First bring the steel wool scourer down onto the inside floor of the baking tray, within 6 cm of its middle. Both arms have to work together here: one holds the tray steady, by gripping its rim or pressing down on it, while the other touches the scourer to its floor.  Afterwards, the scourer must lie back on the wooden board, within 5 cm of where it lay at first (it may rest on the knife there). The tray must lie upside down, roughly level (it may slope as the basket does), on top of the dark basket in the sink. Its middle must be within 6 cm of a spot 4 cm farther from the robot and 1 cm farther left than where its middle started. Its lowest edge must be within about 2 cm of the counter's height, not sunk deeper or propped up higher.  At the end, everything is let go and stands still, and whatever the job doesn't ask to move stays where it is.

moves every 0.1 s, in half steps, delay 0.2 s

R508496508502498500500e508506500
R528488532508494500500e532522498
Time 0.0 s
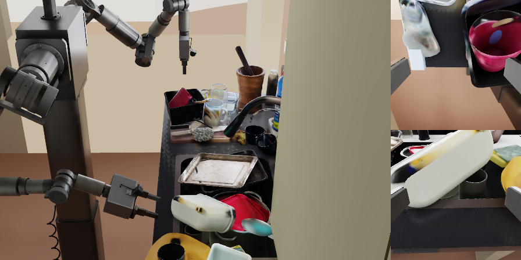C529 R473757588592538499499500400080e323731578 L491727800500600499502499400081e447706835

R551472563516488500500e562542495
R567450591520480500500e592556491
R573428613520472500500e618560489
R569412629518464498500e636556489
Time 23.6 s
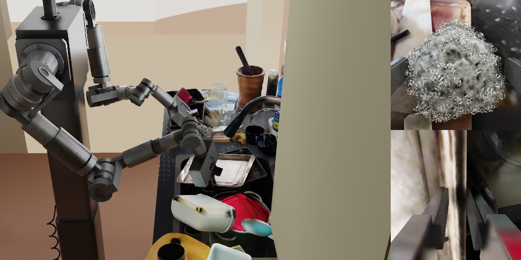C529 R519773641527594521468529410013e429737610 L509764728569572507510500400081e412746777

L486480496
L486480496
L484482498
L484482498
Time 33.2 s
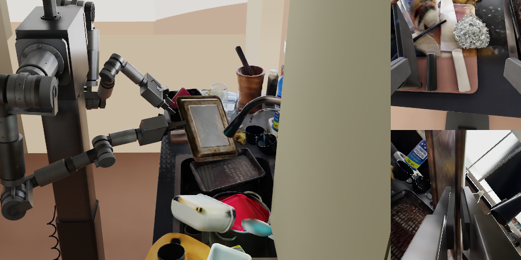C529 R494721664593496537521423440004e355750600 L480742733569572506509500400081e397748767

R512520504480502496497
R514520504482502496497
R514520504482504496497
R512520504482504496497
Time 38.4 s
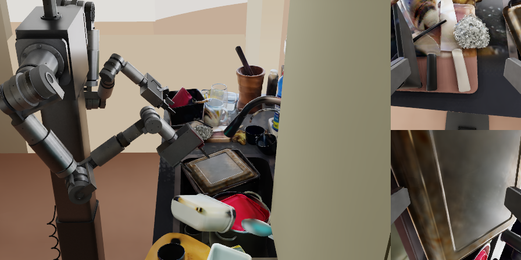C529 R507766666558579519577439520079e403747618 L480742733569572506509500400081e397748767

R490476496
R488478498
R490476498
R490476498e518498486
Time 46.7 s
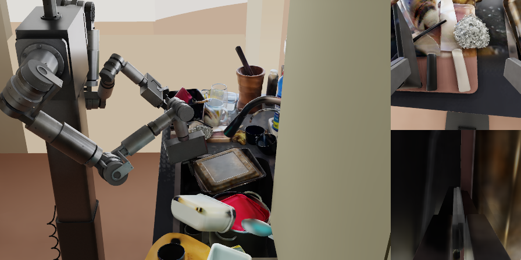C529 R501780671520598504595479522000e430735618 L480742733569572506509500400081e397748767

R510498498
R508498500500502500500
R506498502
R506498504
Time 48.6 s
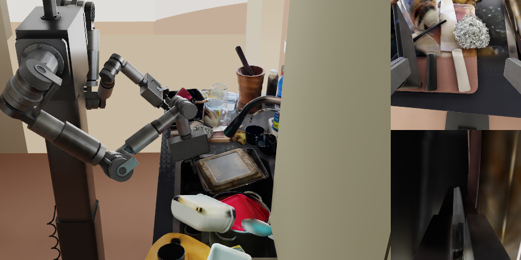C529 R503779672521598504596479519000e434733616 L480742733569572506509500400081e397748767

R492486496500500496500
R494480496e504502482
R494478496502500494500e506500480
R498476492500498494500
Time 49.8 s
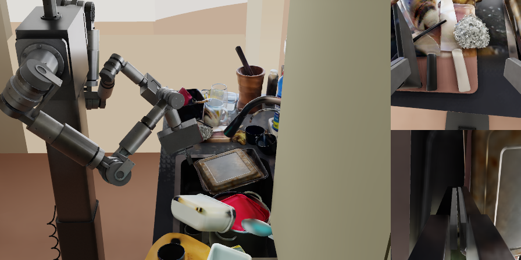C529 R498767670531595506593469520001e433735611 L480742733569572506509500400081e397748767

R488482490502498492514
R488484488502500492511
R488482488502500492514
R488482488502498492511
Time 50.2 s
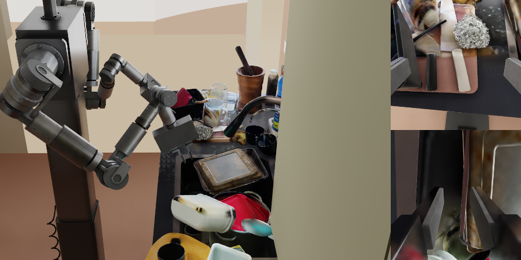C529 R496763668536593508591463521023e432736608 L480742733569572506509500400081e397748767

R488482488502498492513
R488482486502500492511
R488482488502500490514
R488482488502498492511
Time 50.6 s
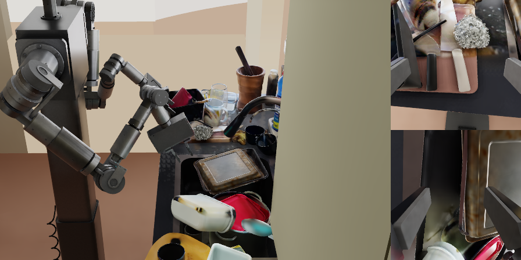C529 R494758665542590510588457521045e429738604 L480742733569572506509500400081e397748767

R488482488502498492513
R488482488502500492511
R486484488502498492514
R488482488502498492512
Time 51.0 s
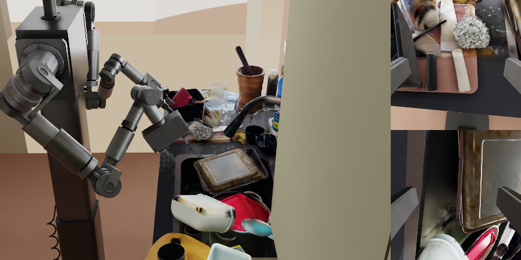C529 R491754663548587512585451521067e427740601 L480742733569572506509500400081e397748767

R494490492
hold
hold
hold
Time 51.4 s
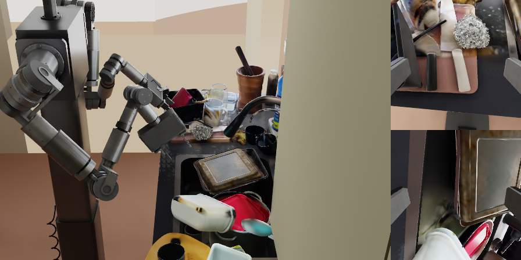C529 R489751661551585513582447521079e426741599 L480742733569572506509500400081e397748767

hold
hold
hold
hold
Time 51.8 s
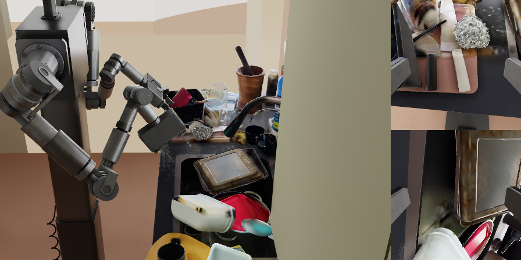C529 R489751661551585513582447521079e426741599 L480742733569572506509500400081e397748767

hold
hold
hold
hold
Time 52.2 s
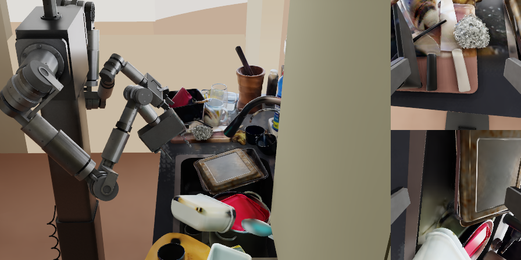C529 R489751661551585513582447521079e426741599 L480742733569572506509500400081e397748767

hold
hold
hold
hold
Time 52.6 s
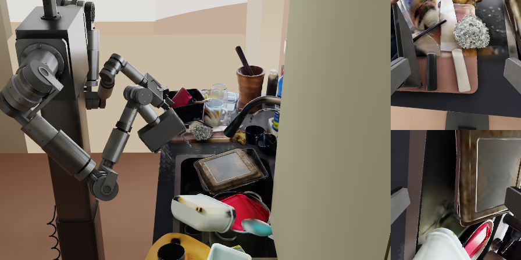C529 R489751661551585513582447521079e426741599 L480742733569572506509500400081e397748767

done
